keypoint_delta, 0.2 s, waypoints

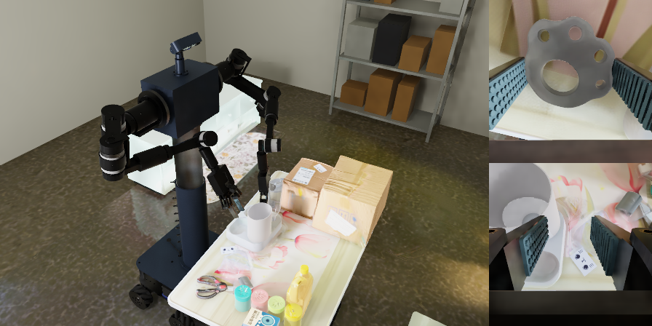R -27 1186 1373, 44 87 -24, -48 0 -88, 41. L 112 1394 1666, 11 99 -2, -21 0 -98, 74. Camera 1400, 0 56 83, 100 0 0

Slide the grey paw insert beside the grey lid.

R500500500502500504498500496 L500500500501500506499500494
